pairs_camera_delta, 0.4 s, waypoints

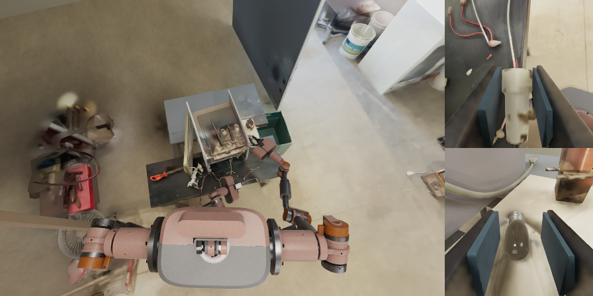R 196 -60 1451, -63 -56 53, 75 -61 24, 29. L 97 230 1316, 49 -1 87, 32 93 -17, 21. Camera 1353, -1 -39 -92

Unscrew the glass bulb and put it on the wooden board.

R: position x=+0 y=+0 z=+0 rotation rx=+0.1 ry=-0.1 rz=-0.1 grip=-1 | L: position x=-40 y=-56 z=+38 rotation rx=-1.0 ry=-6.0 rz=-3.7 grip=-12
